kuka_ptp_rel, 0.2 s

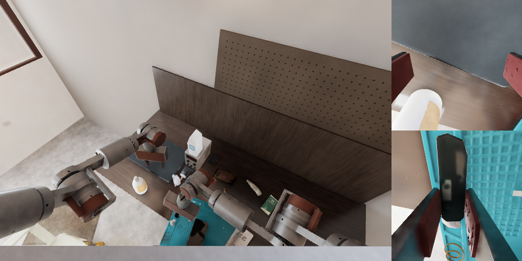R joints 130 -109 -146 -36 30 67 73, 336 74 42, 4 18 -98, -43 -89 -18, 19. L joints -125 -102 131 -36 -15 70 -29, 575 209 84, 1 0 -100, -12 -99 0, 78. Torso joints 364. Base. Camera 62 -1 981, 64 -1 -76, 0 -100 1

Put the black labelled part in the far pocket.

R: PTP_REL {A1 2.82, A2 -1.30, A3 -3.91, A4 3.93, A5 2.94, A6 -2.45, A7 -3.79}
R: GRIP(7.5)
L: GRIP(77.6)
